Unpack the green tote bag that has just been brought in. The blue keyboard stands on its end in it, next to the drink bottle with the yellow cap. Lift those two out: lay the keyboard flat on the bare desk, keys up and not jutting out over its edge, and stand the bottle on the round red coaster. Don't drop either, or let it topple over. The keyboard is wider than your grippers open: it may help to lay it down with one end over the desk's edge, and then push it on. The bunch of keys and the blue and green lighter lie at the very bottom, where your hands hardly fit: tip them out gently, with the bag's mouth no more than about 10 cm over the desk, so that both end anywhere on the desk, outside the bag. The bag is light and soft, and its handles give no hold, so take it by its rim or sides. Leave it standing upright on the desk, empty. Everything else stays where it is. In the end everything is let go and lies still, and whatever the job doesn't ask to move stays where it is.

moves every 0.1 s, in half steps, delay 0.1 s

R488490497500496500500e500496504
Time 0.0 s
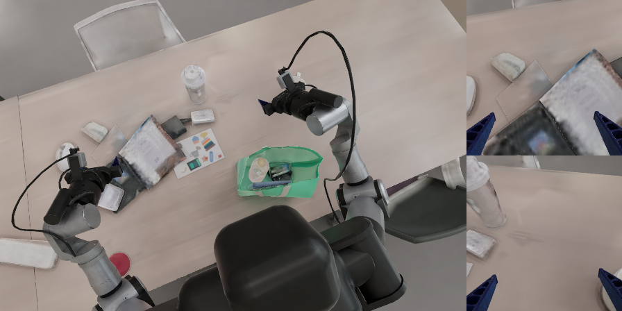C573 R536725376448558563579503562104e598702279 L391726314487558580599501515103e427708206

R453464489503488503500e497488518
R408428472505476504500e493474536
R373400446507464503500e490458554
R355382417508454501500e490442565
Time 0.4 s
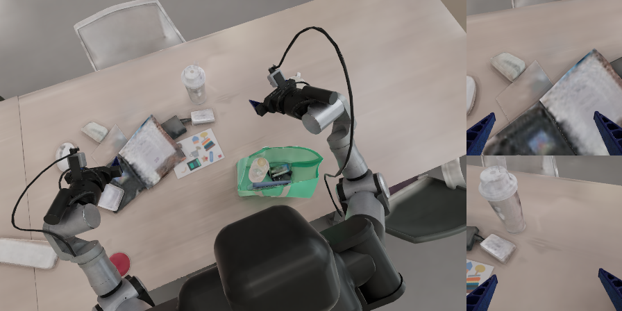C573 R522715372439555557570504571104e597698284 L391726314487558580599501515103e427708206

R357386382506446496500e487426571
R373398355505442487500e485412570
R406424334506442476500e485400565
R447452323507446468500e490392554
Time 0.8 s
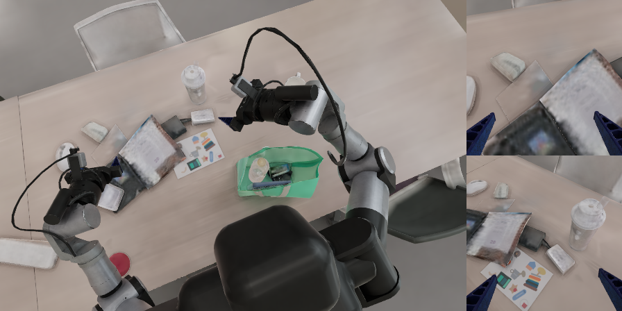C573 R495693345425558531537499593104e595682297 L391726314487558580599501515103e427708206

R493480327505452458500e495386543
R537504346505458452500e498382530
R574518373507468449500e504386515
R601526395506478446500e507394503
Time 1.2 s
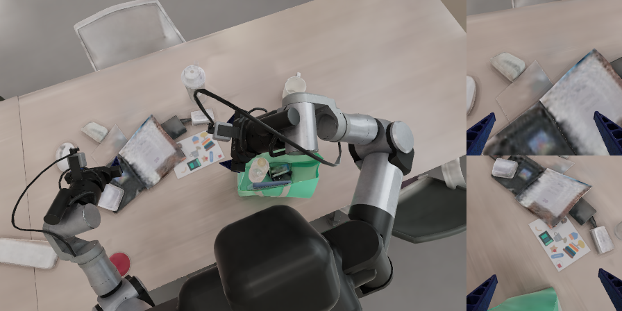C573 R496691310440580508503492600104e594659305 L391726314487558580599501515103e427708206

R615524419505486448500e509402493
R621520441505494452500e514416487
R614514457505498457500e516430483
R596508469504500465500e514446482
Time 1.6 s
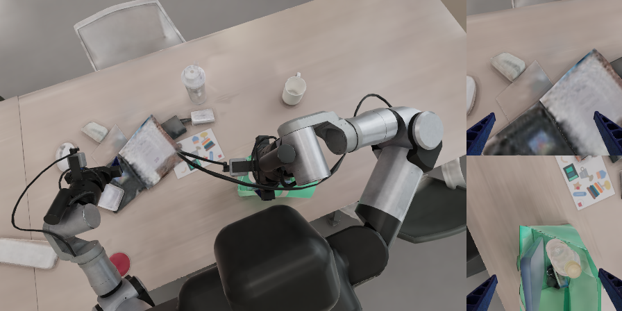C573 R520696293473596506492492599104e596640304 L391726314487558580599501515103e427708206

R571502480504502476500e513462486
R543500490504502486500e508480491
R517500496e504492495
R505500498
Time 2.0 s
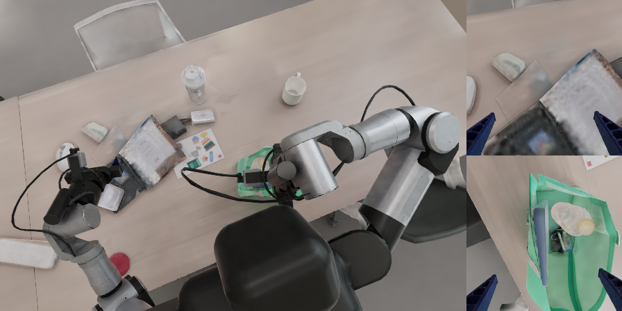C573 R533696289488599508491491599104e598633302 L391726314487558580599501515103e427708206

hold
hold
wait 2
R500524500502500501471
R501548498506502501471
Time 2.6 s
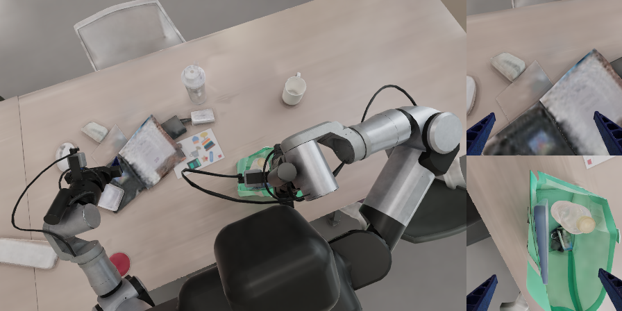C573 R533697289488599509492490599097e598633302 L391726314487558580599501515103e427708206

R504556495505502498462
R502552494504500500475
R500546500503500499488e496512505
R500544500
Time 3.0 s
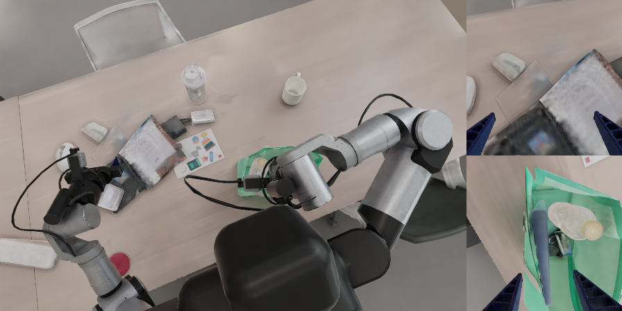C573 R533707289487598513493486599053e597637303 L391726314487558580599501515103e427708206

R497540503
R497540501
R500524500500500500460
R501508498498500499460
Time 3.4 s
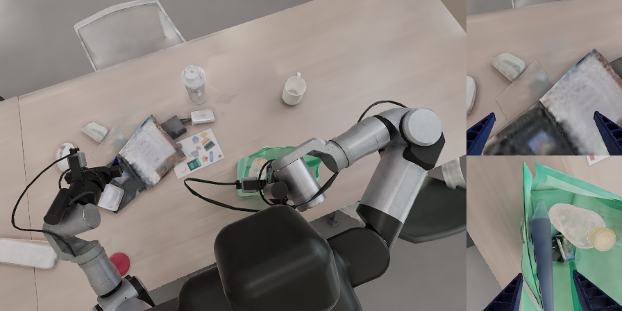C573 R532715290488598513493486599045e596640305 L391726314487558580599501515103e427708206

R500500500500500500464
R500500500500500500483
R500500500500500500488
R500500500500500500488
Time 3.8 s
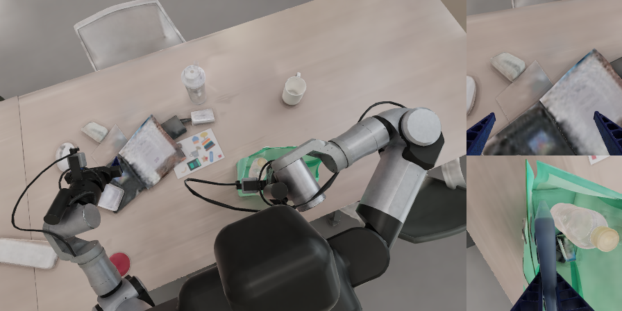C573 R533715290488598513493486599013e596640305 L391726314487558580599501515103e427708206

R500500500500500500488
R502462496
R503424493
R498406504502500505490
R504404506501500509490
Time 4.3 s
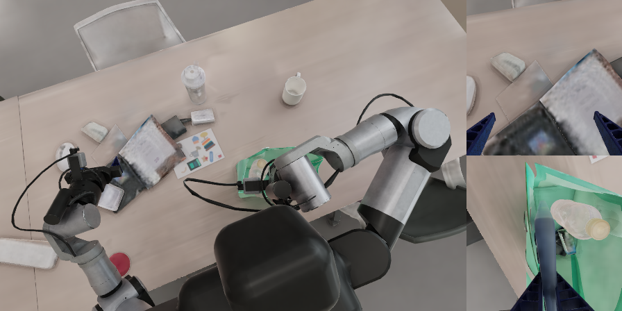C573 R534706288489599511492488599013e597635303 L391726314487558580599501515103e427708206

R510406507499500508490
R512406507498502510490
R512406507498502510490e543462455
R512406507498502510490
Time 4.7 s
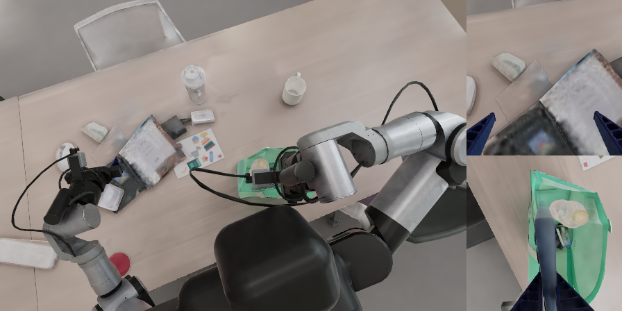C573 R537687288484598508492490599013e605627295 L391726314487558580599501515103e427708206

R512406507498502510490
R515406506497502512490
R516404504497502512490
R514404504498500510490
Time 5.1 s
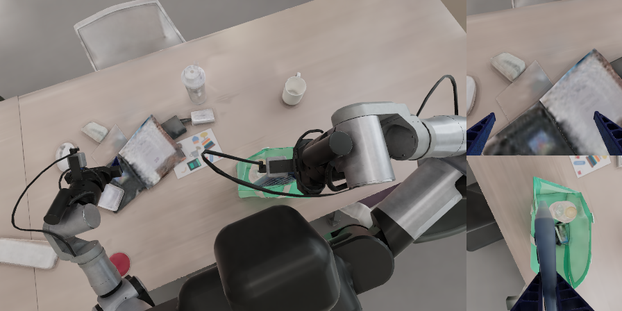C573 R541668289478597506493493599013e611622289 L391726314487558580599501515103e427708206

R512406503497500512490
R512406503495500511490e502472479
R507442503497500507490e503476482
R501480503
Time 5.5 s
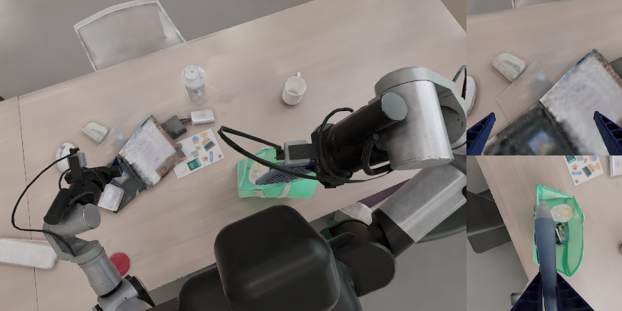C573 R544651289472596503493495600013e611618286 L391726314487558580599501515103e427708206

hold
hold
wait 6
R497500501e500500500
R495500502497504503490e499502502
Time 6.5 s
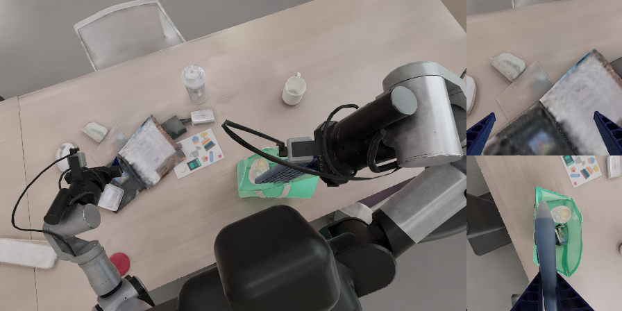C573 R544649289471596503493495600013e611618285 L391726314487558580599501515103e427708206

R490500502493508506490e500506504
R486502507491510507490e499510506
R483504510487512510490e501512509
R479504513482516512490e502516510
